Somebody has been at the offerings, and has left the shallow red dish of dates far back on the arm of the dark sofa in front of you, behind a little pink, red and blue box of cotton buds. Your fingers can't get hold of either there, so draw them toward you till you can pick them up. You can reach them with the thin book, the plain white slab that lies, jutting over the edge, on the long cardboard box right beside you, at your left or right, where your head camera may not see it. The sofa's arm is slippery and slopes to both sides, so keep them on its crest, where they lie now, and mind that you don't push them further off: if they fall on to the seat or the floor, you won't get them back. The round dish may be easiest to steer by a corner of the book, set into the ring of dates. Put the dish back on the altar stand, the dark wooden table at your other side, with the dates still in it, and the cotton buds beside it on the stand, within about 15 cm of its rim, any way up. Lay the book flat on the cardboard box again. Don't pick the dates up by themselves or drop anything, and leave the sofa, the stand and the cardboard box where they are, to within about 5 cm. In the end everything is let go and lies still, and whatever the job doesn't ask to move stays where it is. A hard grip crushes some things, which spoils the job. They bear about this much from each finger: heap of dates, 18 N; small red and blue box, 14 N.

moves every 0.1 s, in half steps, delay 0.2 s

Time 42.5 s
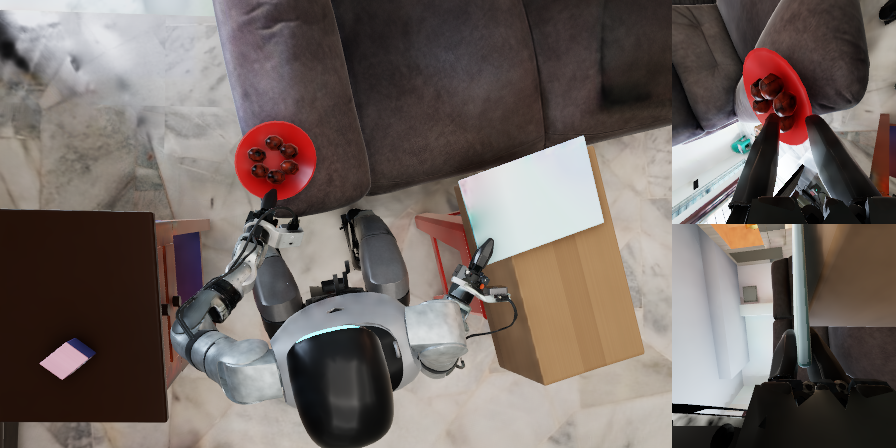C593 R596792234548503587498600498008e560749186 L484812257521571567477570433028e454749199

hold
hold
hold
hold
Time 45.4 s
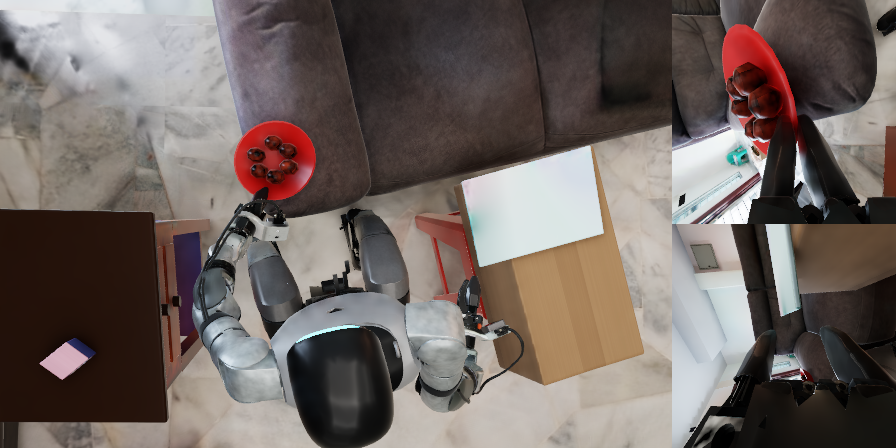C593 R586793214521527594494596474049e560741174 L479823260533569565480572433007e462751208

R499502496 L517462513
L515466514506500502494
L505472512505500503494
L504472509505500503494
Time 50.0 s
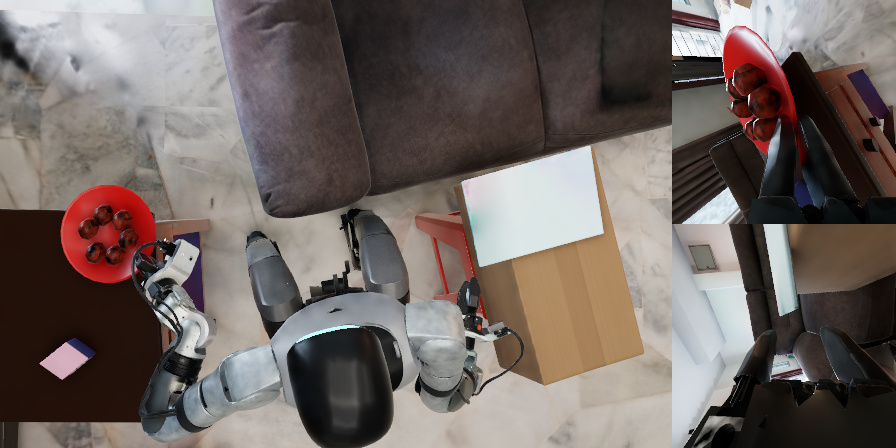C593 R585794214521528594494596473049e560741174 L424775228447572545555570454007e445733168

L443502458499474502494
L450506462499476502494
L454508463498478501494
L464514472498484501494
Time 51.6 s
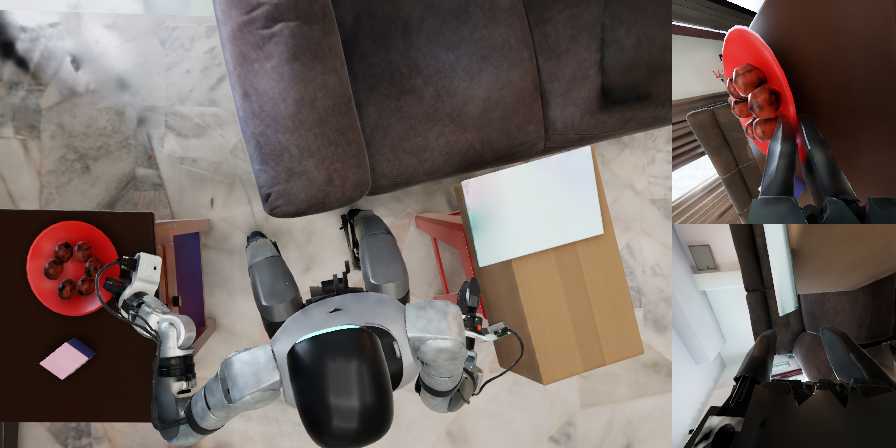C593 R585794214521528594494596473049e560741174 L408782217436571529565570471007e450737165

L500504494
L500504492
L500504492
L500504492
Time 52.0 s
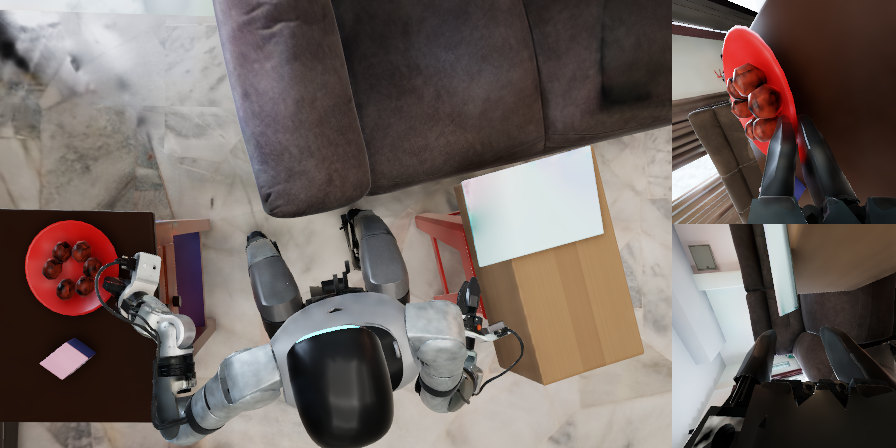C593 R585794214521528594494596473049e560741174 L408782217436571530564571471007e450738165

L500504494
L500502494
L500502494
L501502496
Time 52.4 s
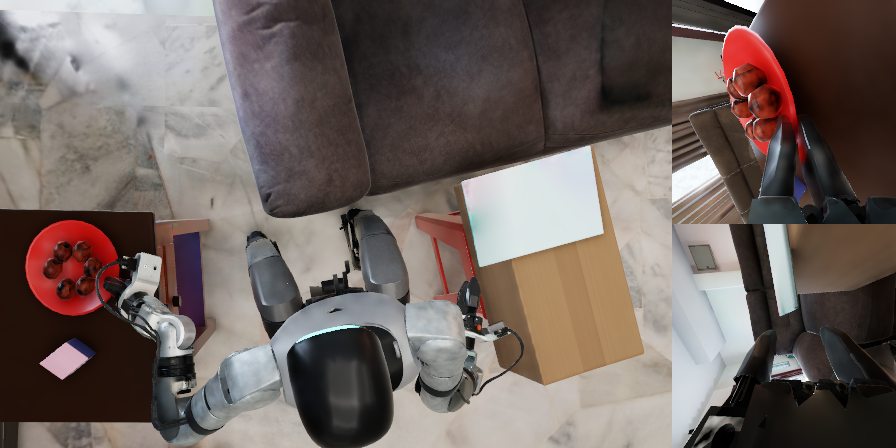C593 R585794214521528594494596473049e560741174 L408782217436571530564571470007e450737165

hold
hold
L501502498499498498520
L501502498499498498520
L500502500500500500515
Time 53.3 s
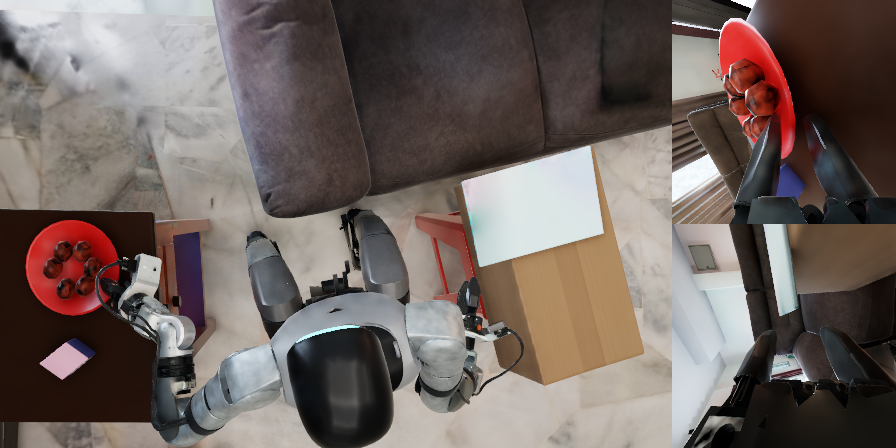C593 R585794214521528594494596473049e560741174 L408783216436571528565570469025e450737165

L514484495
L528468487501498502500
L539454485504494507525
L537448487507490514525
L535452486509486521514
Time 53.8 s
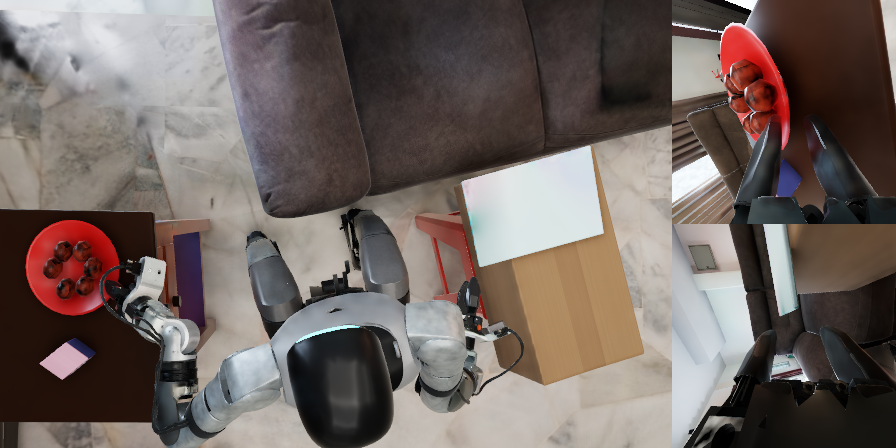C593 R585794214521528594494596473049e560741174 L411780214436571528565570470030e450736163

L536456482510482525500
L524472488508488519500
L513486491502494509500
L503496495
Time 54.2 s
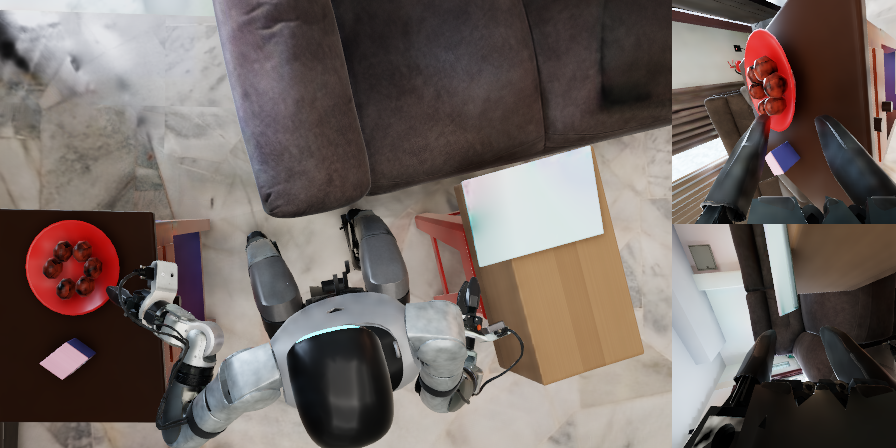C593 R585794214521528594494596473049e560741174 L417773213426562526558578478049e451737163

hold
hold
hold
hold
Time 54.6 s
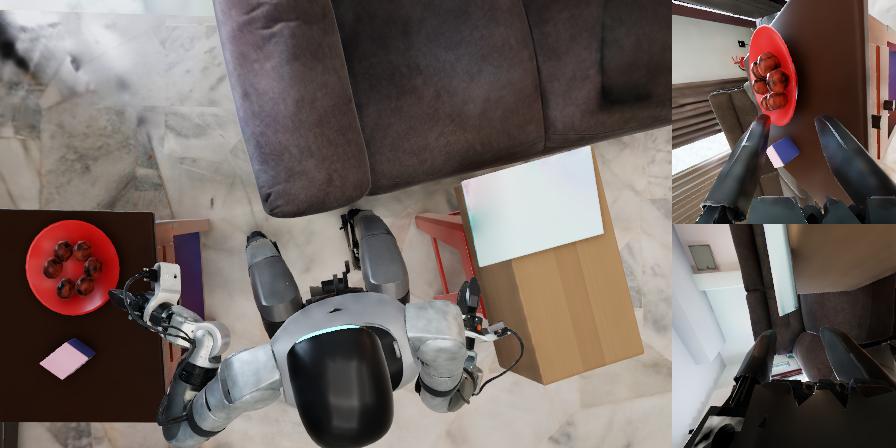C593 R585794214521528594494596473049e560741174 L417772212424560525557580479049e452738164

hold
hold
hold
hold
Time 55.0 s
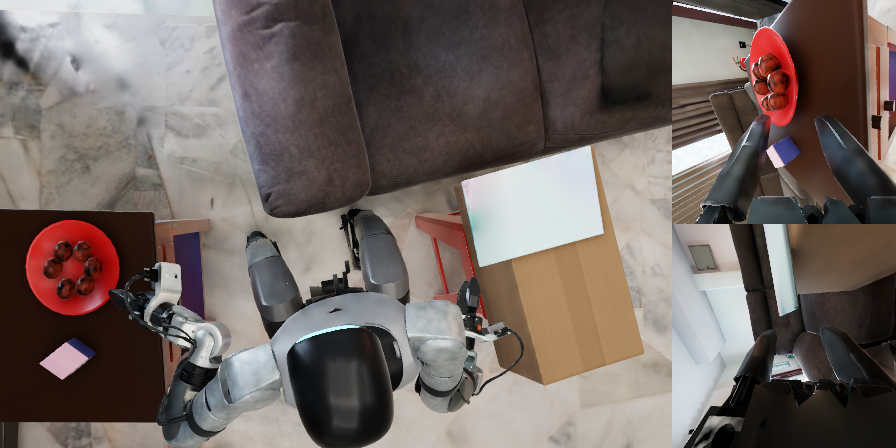C593 R585794214521528594494596473049e560741174 L418771212424560525556580479049e452738164

hold
hold
hold
hold
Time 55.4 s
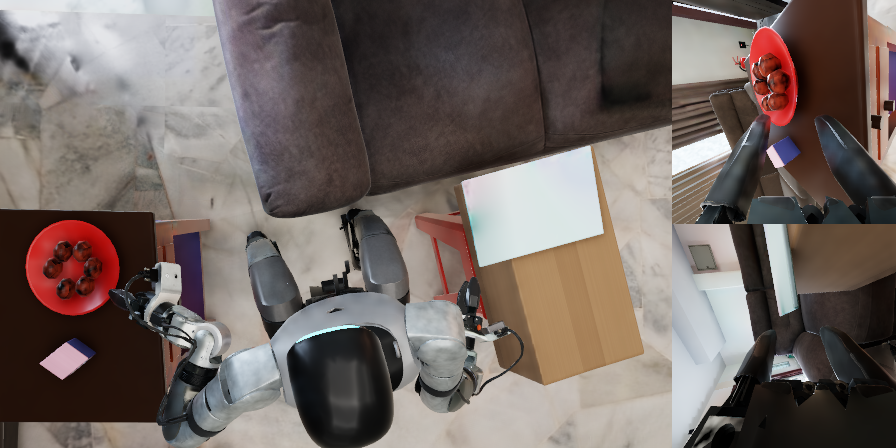C593 R585794214521528594494596473049e560741174 L418771212424560525556580479049e452738164

hold
hold
hold
hold
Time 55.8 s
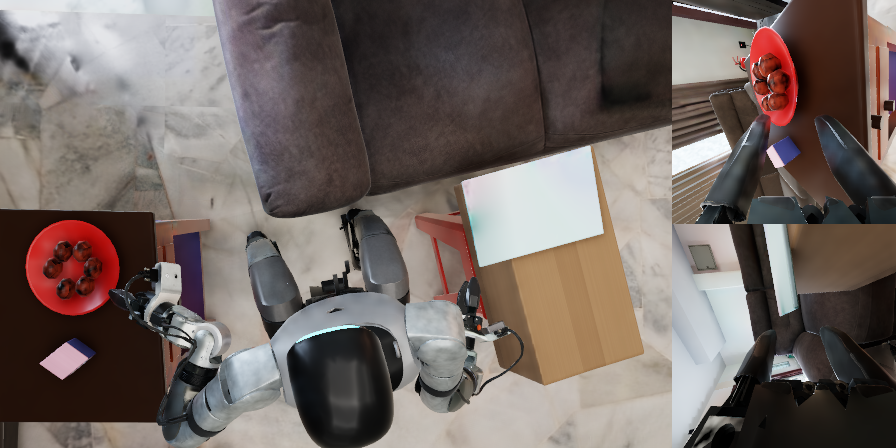C593 R585794214521528594494596473049e560741174 L418771212424560525556580479049e452738164

done
